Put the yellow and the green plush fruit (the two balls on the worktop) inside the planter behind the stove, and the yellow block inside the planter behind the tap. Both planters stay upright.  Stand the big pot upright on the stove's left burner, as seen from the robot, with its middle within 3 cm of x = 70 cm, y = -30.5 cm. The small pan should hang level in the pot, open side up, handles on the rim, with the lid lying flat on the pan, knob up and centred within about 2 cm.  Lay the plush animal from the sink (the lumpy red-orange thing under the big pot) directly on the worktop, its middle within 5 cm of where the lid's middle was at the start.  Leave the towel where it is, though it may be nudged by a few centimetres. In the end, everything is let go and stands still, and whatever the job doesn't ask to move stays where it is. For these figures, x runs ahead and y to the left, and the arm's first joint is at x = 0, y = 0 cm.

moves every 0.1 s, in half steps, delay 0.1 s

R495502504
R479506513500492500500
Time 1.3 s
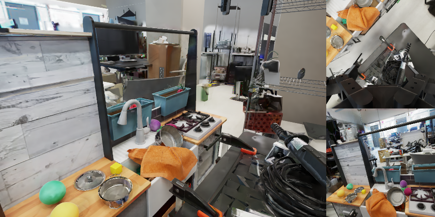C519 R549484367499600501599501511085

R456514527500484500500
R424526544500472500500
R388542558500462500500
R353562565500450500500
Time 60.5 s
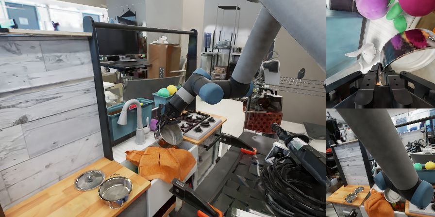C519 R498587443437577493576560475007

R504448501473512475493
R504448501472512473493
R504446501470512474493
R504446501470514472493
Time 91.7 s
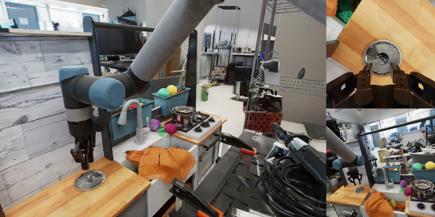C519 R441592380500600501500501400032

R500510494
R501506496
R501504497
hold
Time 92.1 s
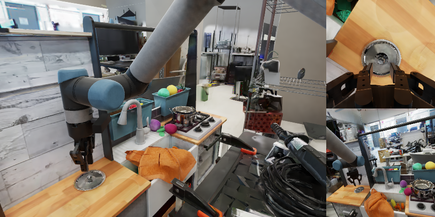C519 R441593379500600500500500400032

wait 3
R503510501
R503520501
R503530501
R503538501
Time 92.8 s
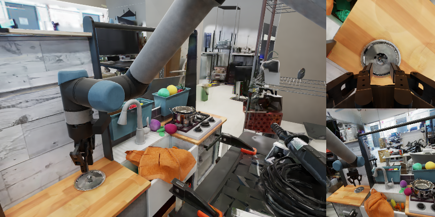C519 R441594379500600500500500400032

R503542501
R501542502
R501542502
R499542503
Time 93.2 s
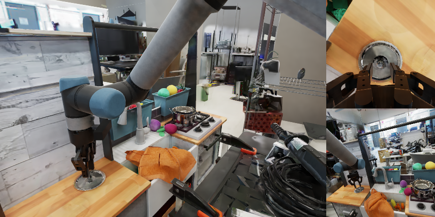C519 R441599379500600500500500400032

R499534503
R499524503
R499516503
R499508503
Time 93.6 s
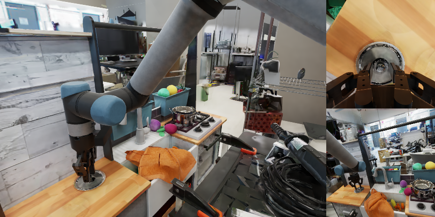C519 R442603379500600500500500400032

R499506504500500500468
R499504504500500500468
R499502503500500500468
hold
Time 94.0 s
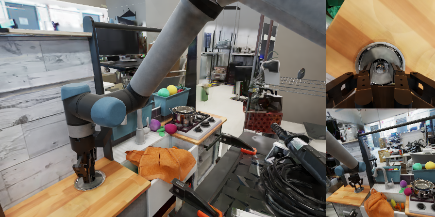C519 R442604379500600500500500400027

R499490503500500500478
R499478503500500500484
R499466503500500500484
R499456503502500499484
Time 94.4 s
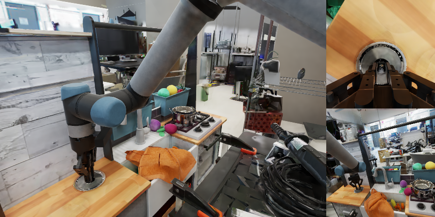C519 R442604379500600500500500400015

R499450503
R499448503
R499446503
R498446501
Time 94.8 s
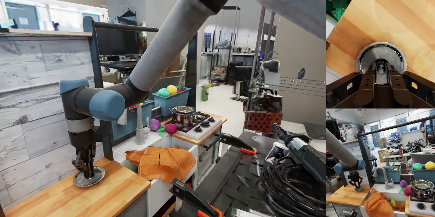C519 R442599379501600500500500400015

R500444500
R500444500
R500456500
R500468500
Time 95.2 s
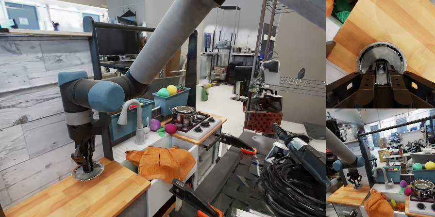C519 R442594379501600500500500400015

R498478501
R498484501
R498488501
R500494500
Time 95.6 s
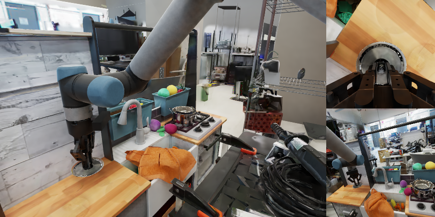C519 R442591379501600500500500400015

hold
hold
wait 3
R553488508495504491490
R675452512486512469490
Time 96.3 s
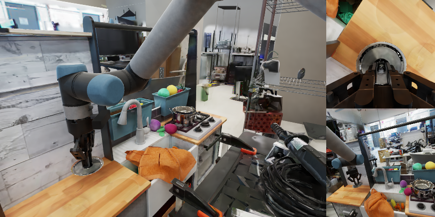C519 R442590379501600501500501400015

R796414504474520447490
R772418501477518451490
R711436496482514464490
R683442486483512468490
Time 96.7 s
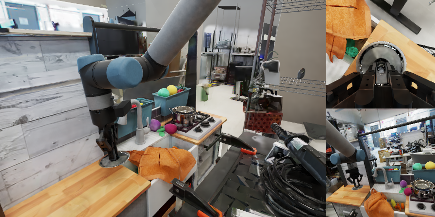C519 R467583380516598493493494400015

R623462489489508480490
R584474492491506486490
R549484496495504491490
R525492500
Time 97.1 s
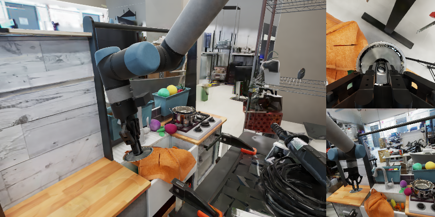C519 R484578378526596487488490401015

R513496502
R507496502
R505498503
hold
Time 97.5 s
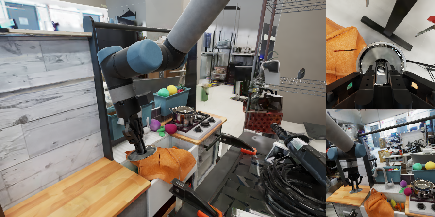C519 R486577378527595486488489401015

hold
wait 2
R497500524501502504490
R502496590504514507490
R513490687509528514490
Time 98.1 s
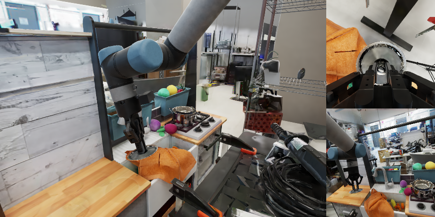C519 R487577379527595486487489401015

R542482796513546521490
R542486762512540517490
R538490698509530514490
R574486750511538515490
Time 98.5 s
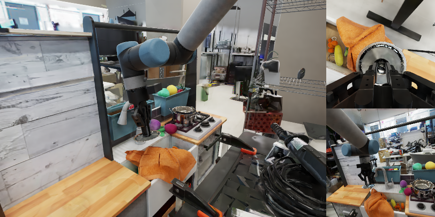C519 R489575406519597487474492404015

R623478817517550520490
R614482776516544516490
R593486712513534513490
R633482738514538512490
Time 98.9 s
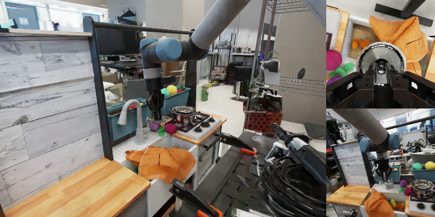C519 R500572438510599490458495409015

R604488676511528509490
R653482721514536512490
R623488670511528509490
R645484680513532508490
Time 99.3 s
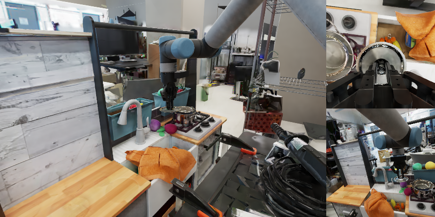C519 R514569462504600495446498416015

R630488651511526507490
R598492611508520506490
R564498572506512504490
R534502539503506501490
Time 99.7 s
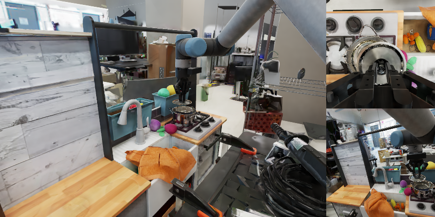C519 R529567481501600499437500422015

R516504518
R507506508
R501506504
R501506502
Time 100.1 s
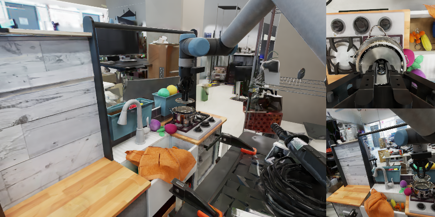C519 R533567484501600500436501424015

R500506500
R499504498
hold
hold
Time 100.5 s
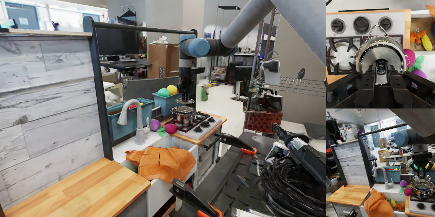C519 R533567485501600500436500424015

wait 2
R499510498
R499518498
R499528498
R497536499
R497540499
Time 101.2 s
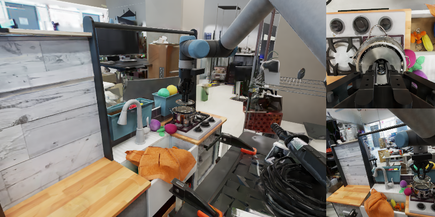C519 R533569484501600500436500424015

R498542501
R499542498
R499542498
R499534498
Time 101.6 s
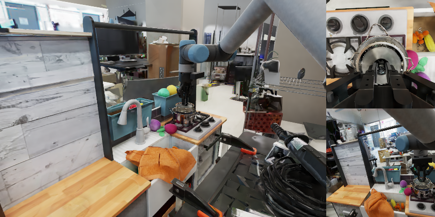C519 R533574485501600500436500424015

R499526498
R499518498
R499512498
R499508498500500500515
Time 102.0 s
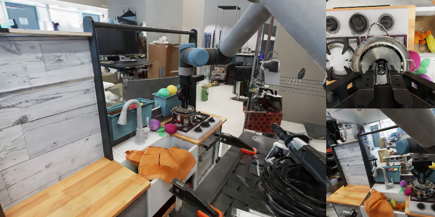C519 R533577484501600500436500424015

R499506498500500500515
R498504501500500500515
R498502501500500500515
R498490501500500500520
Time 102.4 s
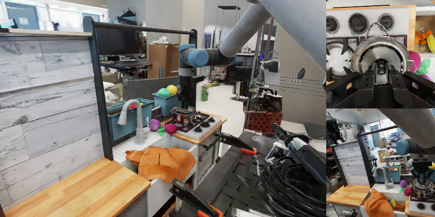C519 R533578484501600500436500424024

R498476501500500500507
R498464501501500502518
R499454503501500502518
R499446503503500501528
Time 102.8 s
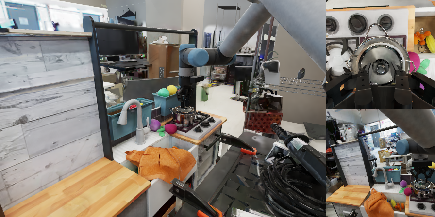C519 R533577484501600499436500423036

R498442501503500501526
R499442496502500499525
R499442492500500500521
R499444485500500500513
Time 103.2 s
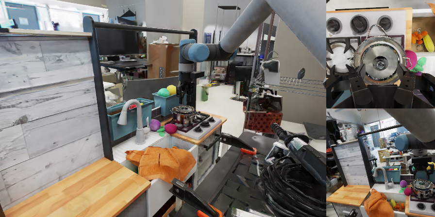C519 R533572484501600500436500423060

R499446479500500500508
R499458484
R498468488
R499476492
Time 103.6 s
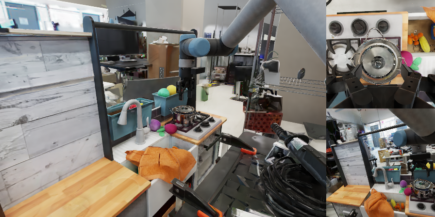C519 R533567482501600499436500423070

R499482496
R499486498
R500488500
R500492500
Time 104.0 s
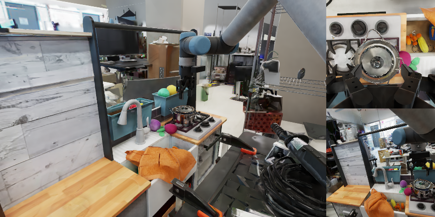C519 R533565481501600500436500423071

R501496502
hold
hold
hold
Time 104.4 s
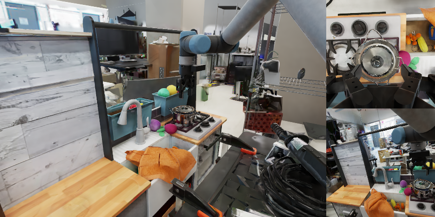C519 R533564481501600500436500423071

hold
R497504499500504500500
R492512490501510502500
R486520477501520502500
R479532461501532504500
R473542444501544504500
R468550428502556506500
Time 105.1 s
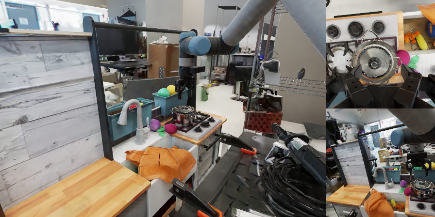C519 R531566479500600500430500428071

R464554415502566506500
R462558403501572508500
R462558397501574508500
R463556392499576509500
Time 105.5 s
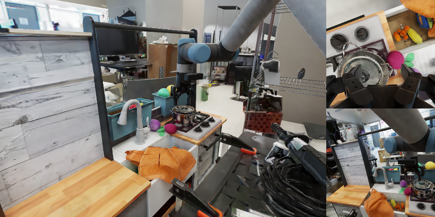C519 R527572469498600501414499449071

R467552393499574509500
R471546398499568509500
R476540407498560507500
R481532422498550507500
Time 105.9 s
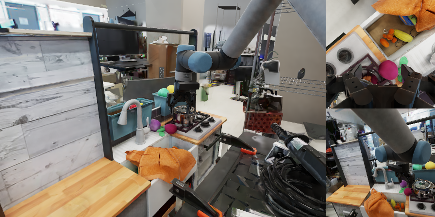C519 R523579457495600502403495477071

R486522439499538504500
R491514461499524503500
R494506477501514502500
R496502487500506500500
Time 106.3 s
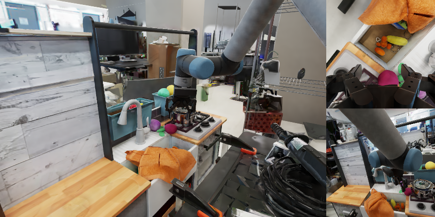C519 R522582449493600502400494495071

R498500492
R497500497
hold
hold
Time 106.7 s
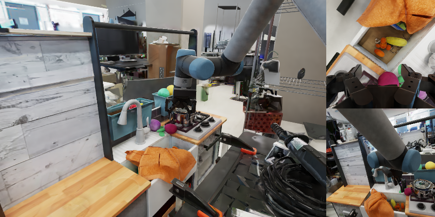C519 R521582448493600502400493496071

R492536496501508502500
R480618485499522503500
R471698470497538505500
R470720459496540506500
R478678465497534505500
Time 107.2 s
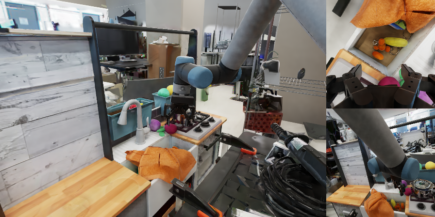C519 R519593447493600503400492504071

R487622473497522503500
R494570483499512503500
R497538490
R499520496
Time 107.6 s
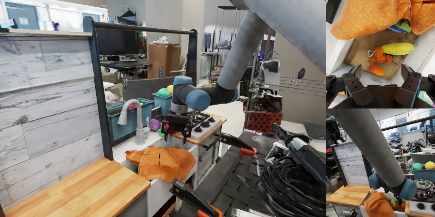C519 R517610444491600503402491515071

R499512496
R499508498
R499504498
hold
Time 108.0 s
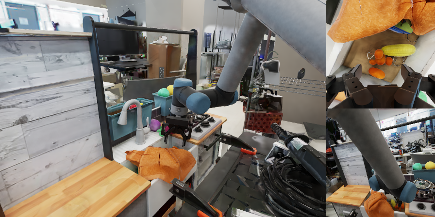C519 R517612443491600503402491516071

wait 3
R501510502
R499522503
R497534503
R497542503503500501500
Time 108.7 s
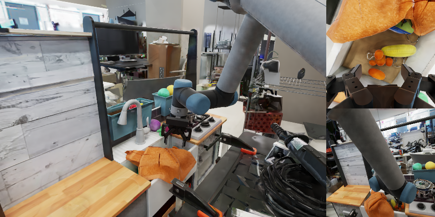C519 R517613443491600503402491516071

R497546503
R497548503
R497548503
R494548502
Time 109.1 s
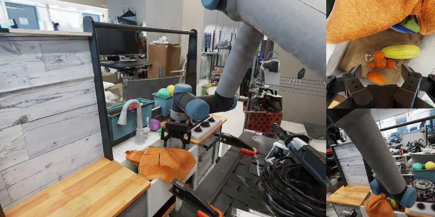C519 R517618443490599504402490516071

R494548502
R494548502
R496538501
R498528501
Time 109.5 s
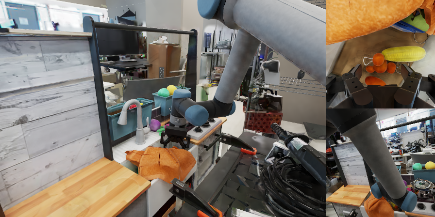C519 R516624444490599504402490516071

R498518501
R500512500
R500508500500502500460
R500506500500502500460
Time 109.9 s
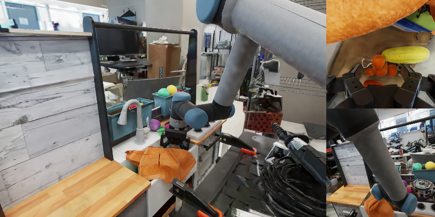C519 R516626444490599504402490516071

R500504500500502500460
R500502500
R500500500500500500460
R500498500500500500460
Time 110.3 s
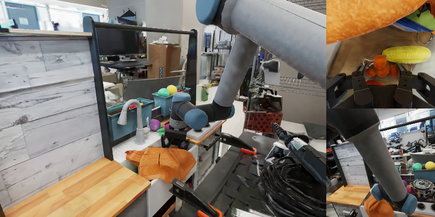C519 R516627444490599504402490516049

R502488499500500500460
R504476499500500500460
R504466499
R504456499
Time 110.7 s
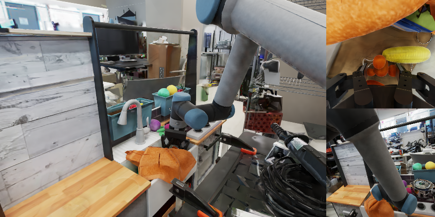C519 R516626444490599504402490517047

R506450500
R506448500
R506446500
R506446500
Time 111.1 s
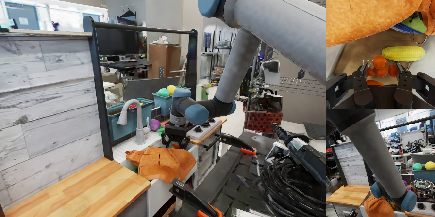C519 R516622443490599504402490517047

R504446501
R504446501
R504446499
R504446499
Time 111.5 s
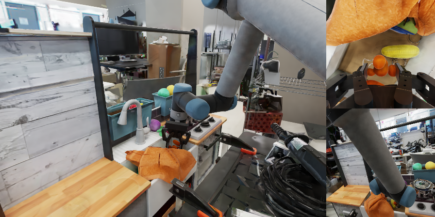C519 R516616443490599504402490517047

R502446499
R502446499
R501446497
R501446497
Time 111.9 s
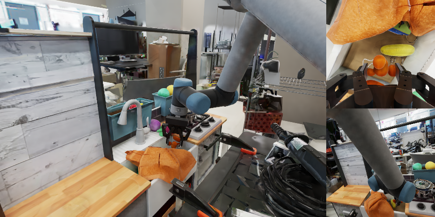C519 R516610442490599504402490517047

R499444496
R499444496
R499444496
R499446496
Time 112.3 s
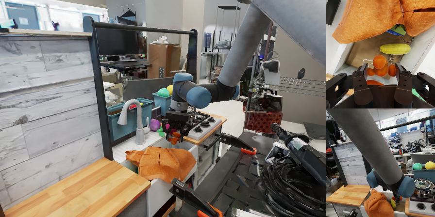C519 R516605442490599504402490517047

R499446496
R499446496
R499458496
R499468498
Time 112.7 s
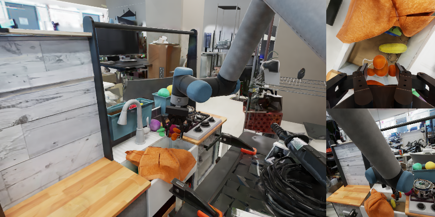C519 R516599442490599504402490517047

R499478498
R499486498
R500490500
R500492500
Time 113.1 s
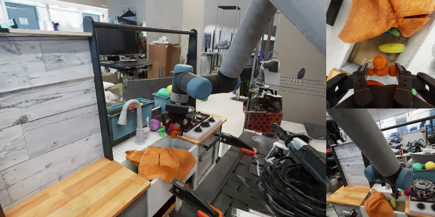C519 R516597441490599504402490517047

R500492500
R500494500
hold
hold
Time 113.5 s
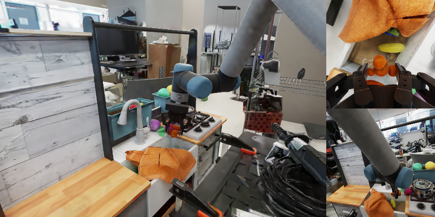C519 R516596441490599504402490517047

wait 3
R476500485500496500490
R417490439500484500490
R339478374500468500490
R271466304499454498490
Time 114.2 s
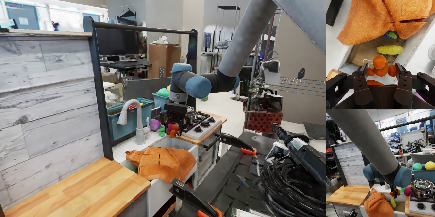C519 R513595439490599504402490514047

R302468327500460500490
R288464290500454500490
R350472343500468500490
R353470327500466500490
